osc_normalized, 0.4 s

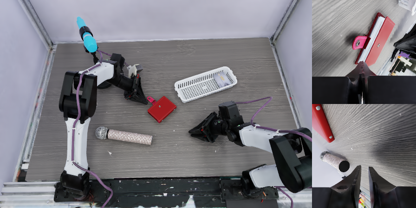R 222 -120 31, 38 58 -72, -52 -51 -69, 11. L 373 77 31, -12 -78 -61, -5 -61 79, 0. Camera -166 14 960, 49 2 -87, -1 -100 -2

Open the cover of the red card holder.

[0.005, 0.000, 0.001, -0.006, -0.001, 0.006, 0.73, 0.004, 0.003, 0.003, 0.000, 0.000, 0.000, 1.00]
